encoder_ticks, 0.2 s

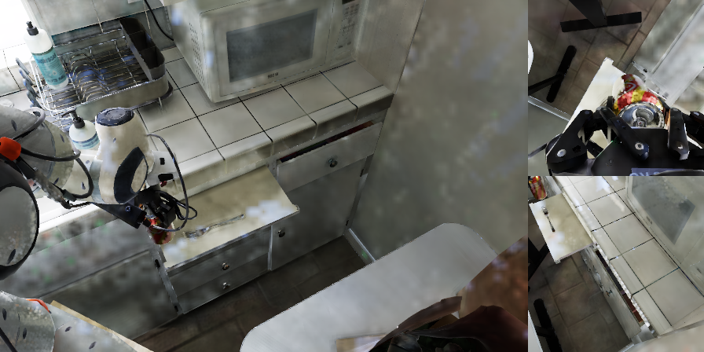R joints 3 -11 20 -158 5 147 24, 357 137 216, -1 -1 -100, 11 99 -1, 65. Camera -29 -345 1077, 57 27 -78, 43 -90 0
2079,1917,2271,246,2102,3716,2318,65

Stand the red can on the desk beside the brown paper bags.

2087,1902,2265,233,2111,3720,2309,65
